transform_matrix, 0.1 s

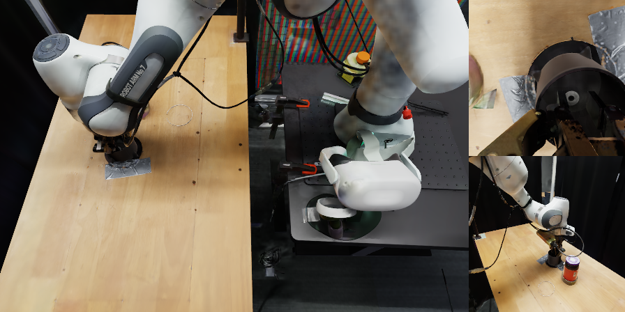R 672 114 39, -1 0 -100, -1 100 0, 28. Camera 326 498 761, 3 -46 -89, -100 -8 1
matrix: -1.000 -0.008 -0.005 0.672 -0.008 1.000 -0.002 0.114 0.005 -0.002 -1.000 0.039; gripper: 0.028

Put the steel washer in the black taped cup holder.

matrix: -1.000 -0.005 -0.008 0.669 -0.005 1.000 -0.002 0.113 0.008 -0.002 -1.000 0.057; gripper: 0.033
